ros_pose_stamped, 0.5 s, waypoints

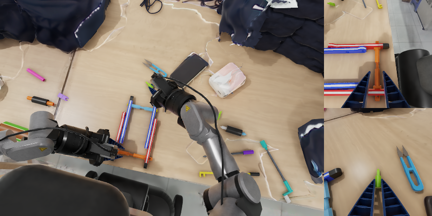R 460 -7 12, 36 70 -62, 89 -46 -1, 11. L 179 34 61, 4 -72 -70, -100 -5 -1, 25. Camera 189 -120 911, 21 6 -98, 26 -97 0
right_pose: {position: {x: 0.4602, y: -0.0072, z: 0.0115}, orientation: {x: -0.768, y: -0.468, z: -0.371, w: 0.230}}
right_gripper: {position: 0.0112}
left_pose: {position: {x: 0.1791, y: 0.0341, z: 0.0610}, orientation: {x: 0.666, y: -0.636, z: 0.284, w: 0.267}}
left_gripper: {position: 0.0245}

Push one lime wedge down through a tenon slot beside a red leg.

right_pose: {position: {x: 0.4608, y: -0.0066, z: 0.1541}, orientation: {x: -0.767, y: -0.471, z: -0.372, w: 0.227}}
right_gripper: {position: 0.0000}
left_pose: {position: {x: 0.1791, y: 0.0340, z: 0.0610}, orientation: {x: 0.666, y: -0.637, z: 0.284, w: 0.267}}
left_gripper: {position: 0.0247}
